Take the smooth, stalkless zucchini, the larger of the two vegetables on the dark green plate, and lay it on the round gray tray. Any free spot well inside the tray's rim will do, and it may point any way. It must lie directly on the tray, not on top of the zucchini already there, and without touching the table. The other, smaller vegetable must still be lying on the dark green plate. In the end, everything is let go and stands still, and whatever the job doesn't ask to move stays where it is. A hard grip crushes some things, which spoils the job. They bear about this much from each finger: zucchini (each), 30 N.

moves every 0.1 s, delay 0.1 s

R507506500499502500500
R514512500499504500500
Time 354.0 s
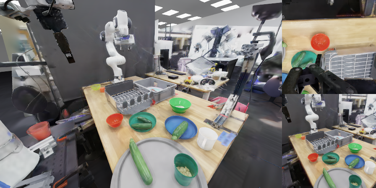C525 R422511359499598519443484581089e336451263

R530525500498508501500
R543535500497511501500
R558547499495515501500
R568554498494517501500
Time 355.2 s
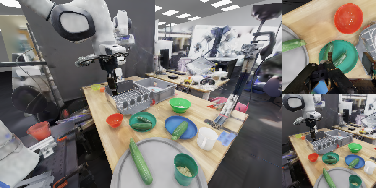C525 R467551359502600508483492598051e374433298

R570569505493519502500
R567573504494519502500
R556568504495515502500
R547562503496510501500
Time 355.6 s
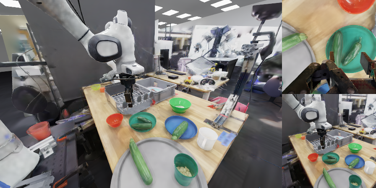C525 R485574360500600502504498600049e401438311

R535547502497506500500
R527533502498503499500
R519516501
R514505500
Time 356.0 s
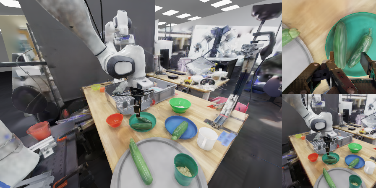C525 R492587361499600500508500600049e414444317

R510498499
R508496498
R507496497
R506497497
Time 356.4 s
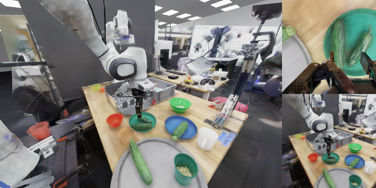C525 R493588361499600500508500600049e416445318

R505497497
R503498498
R501499498
hold
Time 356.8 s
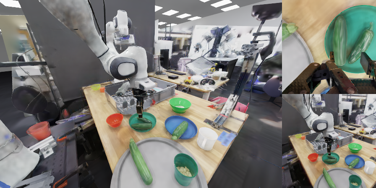C525 R495587361500600500509500600049e416445318

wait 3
R499507500
R498515500
R498529499500498500500
R498541499
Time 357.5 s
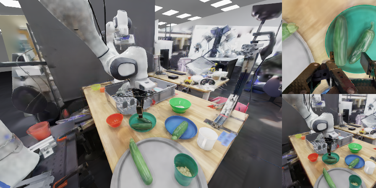C525 R495588360500600499509500600049e417446318

R498550499500497500500
R499554499
R500547500
R502538501
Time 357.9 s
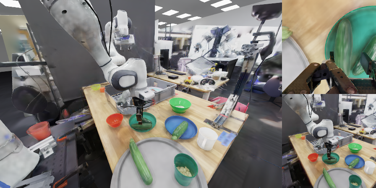C525 R493603360500600499507501600049e423452322

R504526502
R505518502
R505510502
R505506502
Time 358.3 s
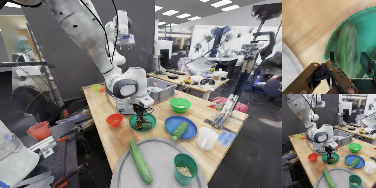C525 R493609360499600499507501600049e427456324

R504504502
R503503501
R502503501500499500481
R502503501500499500481
